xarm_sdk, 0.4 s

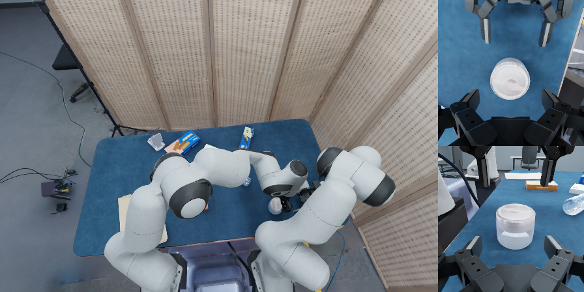R 273 -388 52, -17 94 -29, 98 18 1, 85. L 264 -314 115, -1 1 -100, -97 -23 1, 85. Camera -106 -13 1163, 56 -2 -83, -4 -100 -1
right.set_servo_cartesian([272.6, -388.4, 51.9, 178.3, -72.9, 101.7])
right.set_gripper_position(850)
left.set_servo_cartesian([263.8, -313.7, 115.2, 179.5, 0.6, -76.8])
left.set_gripper_position(849)

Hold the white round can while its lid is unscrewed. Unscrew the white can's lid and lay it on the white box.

right.set_servo_cartesian([275.3, -387.5, 47.5, 180.5, -74.0, 97.9])
left.set_servo_cartesian([266.1, -319.8, 106.9, 179.8, 0.3, -76.5])
